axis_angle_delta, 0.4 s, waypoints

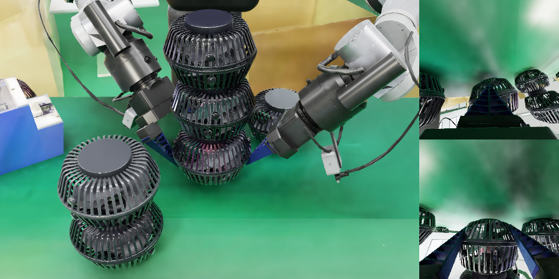R 340 -39 50, 43 51 -74, -83 55 -9, 98. L 382 70 59, -1 -62 -78, 91 -33 25, 0. Camera 976 -3 596, -77 0 -63, 0 100 0

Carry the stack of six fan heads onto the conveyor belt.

right position: 5.1 4.4 0.9; rotation: 0.62 -0.39 0.68 2.0; gripper: 9.7
left position: 4.5 3.0 0.2; rotation: -0.32 -0.70 0.64 10.4
